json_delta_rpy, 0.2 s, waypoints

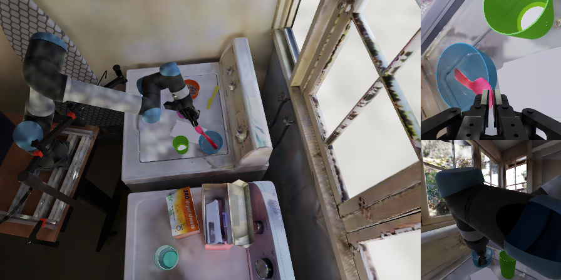R 726 47 120, 31 -43 -85, -70 51 -51, 5. Camera 754 -605 1220, 3 45 -89, 100 -7 0

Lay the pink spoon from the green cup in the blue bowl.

{"arm": {"position": {"x": -2.1, "y": -0.4, "z": -14.1}, "rotation": {"roll": 0.0, "pitch": 0.4, "yaw": 0.0}, "grip": 0.00}}
